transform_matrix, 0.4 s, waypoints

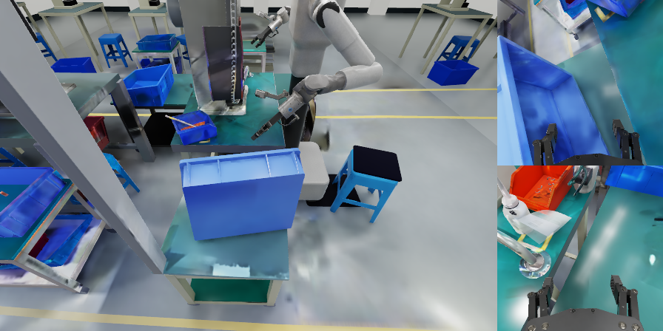R 263 -430 156, 75 32 -58, 40 -92 1, 72. L 260 508 79, 73 26 -63, -16 -83 -53, 72. Camera 276 1208 622, 1 -70 -71, -100 -2 0
right matrix: 0.533 0.396 0.747 0.263 0.237 -0.918 0.317 -0.430 0.812 0.008 -0.584 0.156; gripper: 0.072
left matrix: 0.667 -0.158 0.729 0.260 -0.485 -0.834 0.263 0.508 0.566 -0.528 -0.633 0.079; gripper: 0.072

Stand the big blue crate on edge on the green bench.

left matrix: 0.762 -0.044 0.646 0.240 -0.540 -0.595 0.596 0.536 0.358 -0.803 -0.477 0.058
